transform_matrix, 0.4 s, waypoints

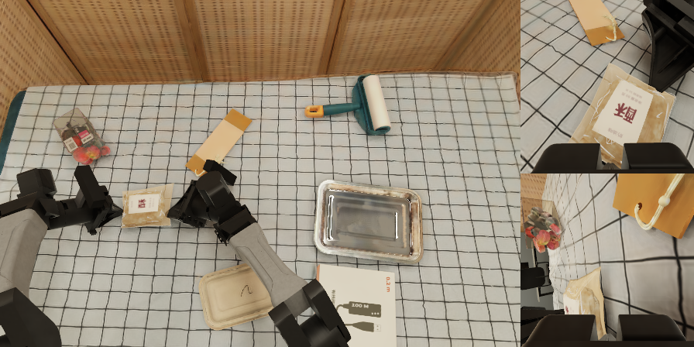R 471 218 11, 32 79 -52, -11 -51 -85, 0. L 473 339 14, 38 -64 -67, -83 -55 5, 0. Camera 244 -14 871, 37 1 -93, 2 -100 -1
right matrix: 0.940 -0.106 0.325 0.471 -0.331 -0.515 0.791 0.218 0.083 -0.851 -0.519 0.011; gripper: 0.000
left matrix: 0.400 -0.832 0.384 0.473 -0.540 -0.552 -0.635 0.339 0.741 0.047 -0.670 0.014; gripper: 0.000

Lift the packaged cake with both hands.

left matrix: 0.396 -0.831 0.390 0.477 -0.542 -0.555 -0.631 0.334 0.741 0.038 -0.670 0.015
